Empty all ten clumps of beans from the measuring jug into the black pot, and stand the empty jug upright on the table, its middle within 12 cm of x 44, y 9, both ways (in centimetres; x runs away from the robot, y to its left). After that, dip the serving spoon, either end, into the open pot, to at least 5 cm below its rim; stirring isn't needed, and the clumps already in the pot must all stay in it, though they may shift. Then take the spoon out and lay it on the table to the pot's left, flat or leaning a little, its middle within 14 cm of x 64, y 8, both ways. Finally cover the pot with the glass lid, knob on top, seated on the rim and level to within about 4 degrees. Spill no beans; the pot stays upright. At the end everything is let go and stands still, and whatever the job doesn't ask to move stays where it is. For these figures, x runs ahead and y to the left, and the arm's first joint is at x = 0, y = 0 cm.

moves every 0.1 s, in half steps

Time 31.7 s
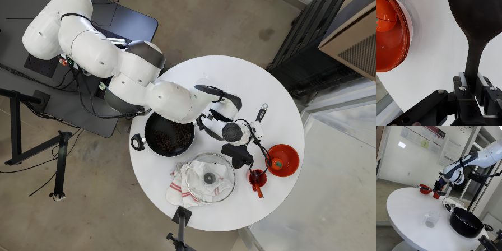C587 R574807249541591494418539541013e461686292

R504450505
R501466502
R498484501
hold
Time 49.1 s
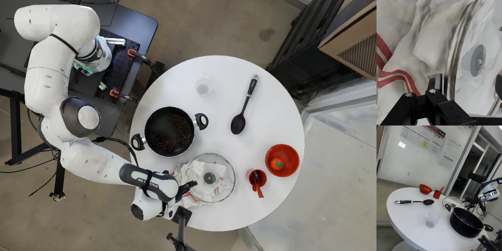C587 R507816192562577515559442556063e410697259

R516522482494502501500
R509514482495502503500
R504510485495502503500
R503508488495502503500
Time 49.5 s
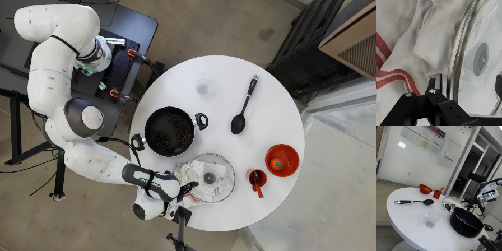C587 R508817191562577514559442556063e411699259

R502506490495502503460
R500506491495502503460
R501506493495502503460
R502506495496502502460
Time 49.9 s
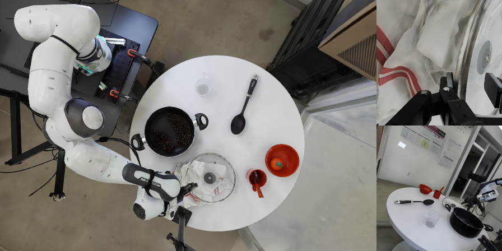C587 R508818190562578512560444557035e411700259

R502504499499502503460
R503502501501502502470
R500500500503502501479
R500498500502500499482
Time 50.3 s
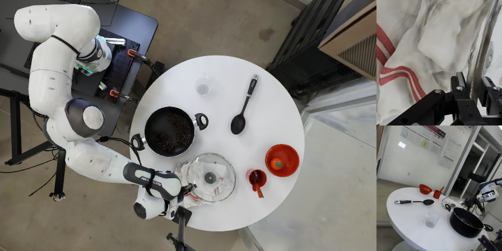C587 R508818190561578511560444557018e412700259

R500498500502500499482
R500498500500500500482
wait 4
R503492505
R507484510
R513470518
R517456527
R524434537
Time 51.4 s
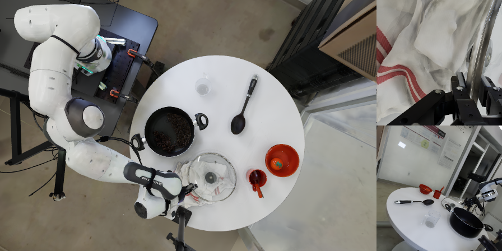C587 R510817190562578511561444556018e412699259

R528412544
R524396546504504503490
R519388544508508507490
R507390539519524513490
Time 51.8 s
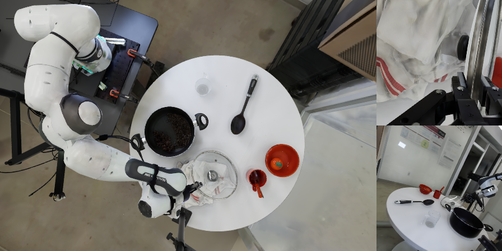C587 R516806194561578511563443553016e413691260

R499394531526538517490
R489404527533548522490
R482412522535552523490
R483424521529544519490
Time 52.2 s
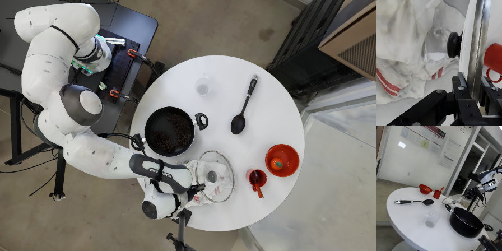C587 R517796195556582509577444530015e417680264

R483432521525534515490
R483448519518522509490
R482462517513512505490
R482470517510506502490
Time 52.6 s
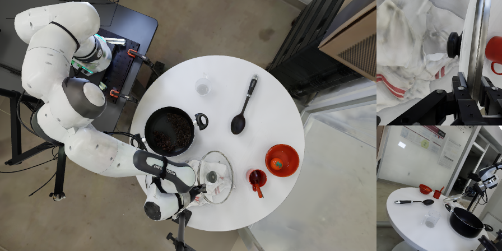C587 R517792196553584509582446518015e420675266

R484474517507504501490
R485474516506504499490
R490472516506502499490
R492472515
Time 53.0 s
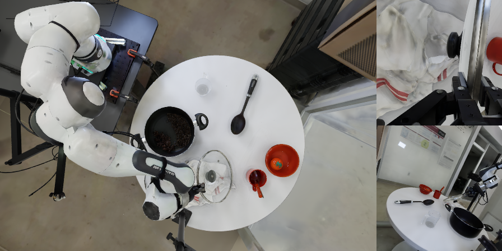C587 R516791197553584510583446515015e419673267

R494474510
R494484505
R496494502
R498504501
